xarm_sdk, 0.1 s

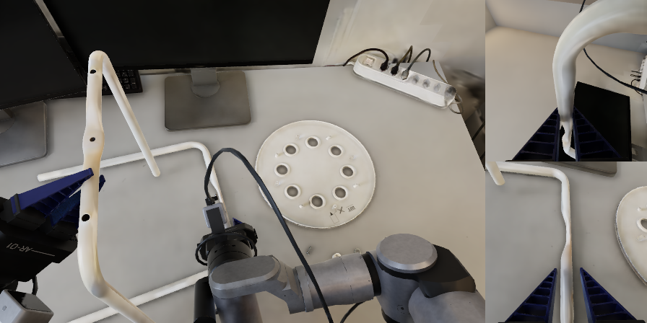R 400 50 40, 73 9 -68, 23 -97 12, 35. L 326 190 472, 47 -83 29, -2 -34 -94, 18. Camera 151 28 838, 46 -3 -89, -7 -100 0
right.set_servo_cartesian([399.8, 50.2, 39.9, 169.7, -46.4, 20.8])
right.set_gripper_position(285)
left.set_servo_cartesian([325.6, 190.0, 471.8, -72.9, -10.0, -153.6])
left.set_gripper_position(148)

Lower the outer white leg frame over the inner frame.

right.set_servo_cartesian([400.8, 50.4, 35.9, 169.8, -46.2, 20.7])
right.set_gripper_position(279)
left.set_servo_cartesian([325.6, 190.0, 471.8, -72.9, -10.0, -153.5])
left.set_gripper_position(0)
